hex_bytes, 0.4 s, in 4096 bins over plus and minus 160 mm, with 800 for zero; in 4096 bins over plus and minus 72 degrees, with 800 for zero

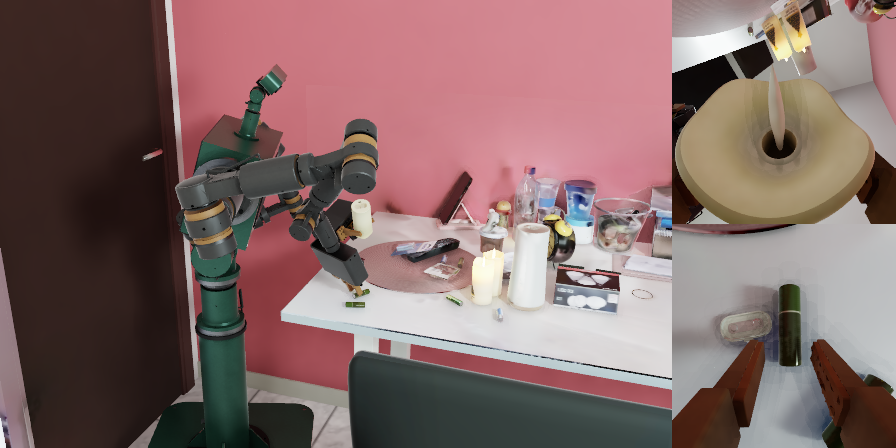R 47 785 1669, 37 88 29, 62 0 -78, 25. L 79 703 1906, 70 -9 -71, 61 -44 66, 52. Base. Camera 812, 0 34 94, 100 0 0

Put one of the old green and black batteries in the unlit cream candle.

7EB80582C800800800A77800800800800800800D88800800800
